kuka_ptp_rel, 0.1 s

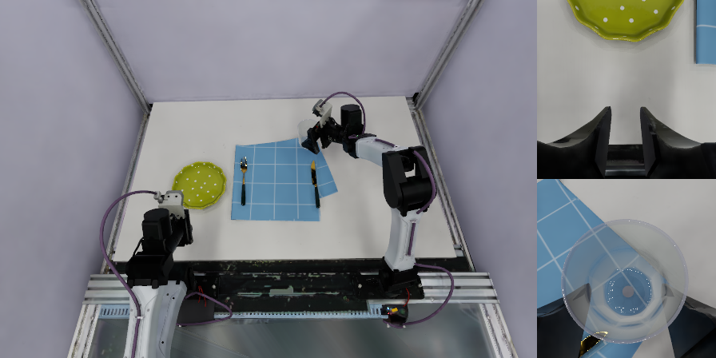R joints 12 120 78 10 -37 -19, 509 -99 92, 54 73 -41, 80 -60 -3, 74. L joints 0 15 28 -53 -1 -1, 156 305 119, 76 0 -64, 1 -100 1, 29. Camera -162 26 955, 50 3 -87, 0 -100 -3

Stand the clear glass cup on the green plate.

R: PTP_REL {A1 0.00, A2 -0.11, A3 0.07, A4 0.04, A5 -0.02, A6 0.00}
R: GRIP(33.0)
L: GRIP(29.6)
